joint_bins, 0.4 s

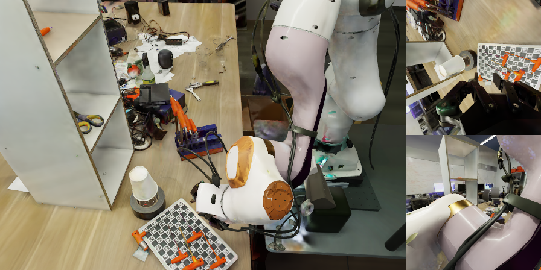R joints 11 16 40 -134 -65 124 50, 407 294 239, 47 -41 -78, -57 54 -62, 36. Camera 356 726 943, 7 -71 -70, -100 -9 0

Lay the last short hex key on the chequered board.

128 128 129 128 127 127 129 112
